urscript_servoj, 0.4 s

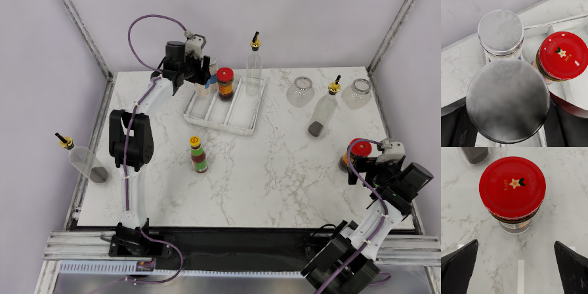R joints -48 44 22 -17 -43 -28, 230 -400 111, 89 4 -46, 4 -100 0, 84. L joints -13 128 110 -13 13 7, 599 131 160, 76 -41 -50, -47 -88 2, 60. Camera -174 0 949, 49 6 -87, 2 -100 -5
servoj([-0.8335, 0.7725, 0.3825, -0.2882, -0.7448, -0.4867]) # right
rq_move(2) # right
servoj([-0.2333, 2.2253, 1.9143, -0.2230, 0.2302, 0.1221]) # left
rq_move(76) # left

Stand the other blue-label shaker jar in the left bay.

rq_move(1) # right
servoj([-0.2391, 2.2372, 1.8125, -0.0787, 0.2126, 0.1243]) # left
rq_move(198) # left
